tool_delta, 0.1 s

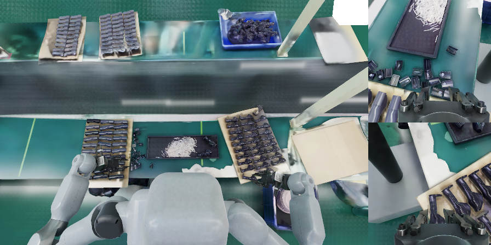R 379 1215 86, -41 90 13, 28 -1 96, 32. L -354 1210 170, 49 86 15, 24 3 -97, 38. Camera 1285, -1 94 33, 100 1 0

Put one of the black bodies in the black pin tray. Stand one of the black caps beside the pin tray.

R499496501502500500499 L503506508496498504499
